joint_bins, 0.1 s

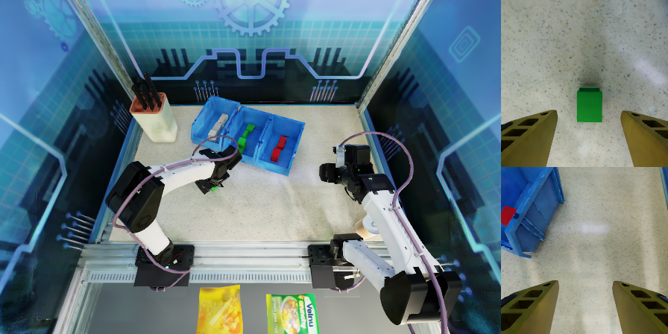R joints 4 54 43 -40 3 2, 267 -294 162, 62 0 -79, 1 -100 1, 59. L joints -39 99 62 -50 -23 -82, 275 159 62, 28 28 -92, 68 -73 -1, 65. Camera -113 2 847, 50 0 -87, 0 -100 0

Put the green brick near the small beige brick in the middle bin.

128 128 128 128 128 127 156 128 128 128 128 128 128 171
